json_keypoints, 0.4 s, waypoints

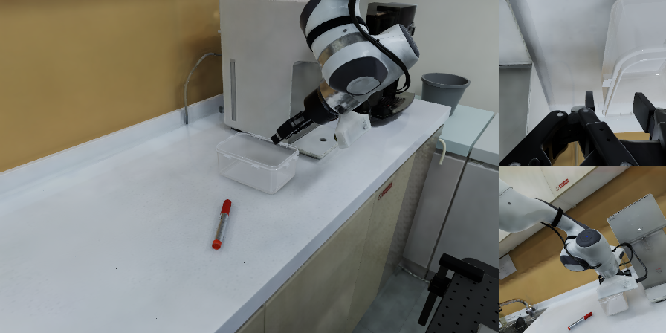R 590 -162 94, 69 10 -72, -7 100 7, 44. Camera 139 464 467, 57 -64 -51, -75 -66 0
{"arm": {"points": [507.8, -174.1, 180.3, 592.3, -194.2, 91.4, 587.8, -130.2, 96.0]}}

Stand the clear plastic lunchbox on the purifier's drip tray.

{"arm": {"points": [540.7, -172.3, 146.1, 623.9, -185.3, 56.3, 618.9, -131.5, 60.2]}}
